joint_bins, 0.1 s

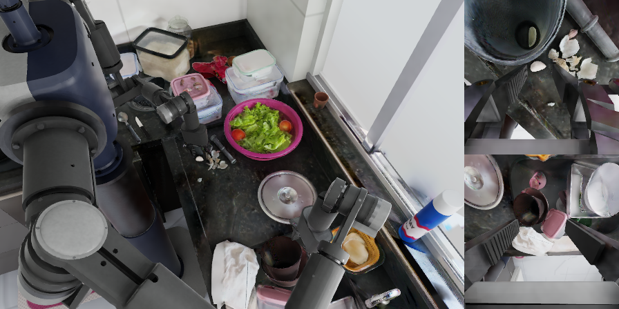R joints -33 42 41 -97 70 107 39, 453 -416 218, 0 0 -100, -2 -100 0, 73. L joints -97 -99 161 -102 1 115 -126, 306 107 38, 6 7 -100, 83 -56 1, 42. Camera 185 -616 1068, 19 54 -82, 94 -33 0

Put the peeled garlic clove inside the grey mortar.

128 128 128 128 128 128 128 255 129 129 126 130 129 125 130 148
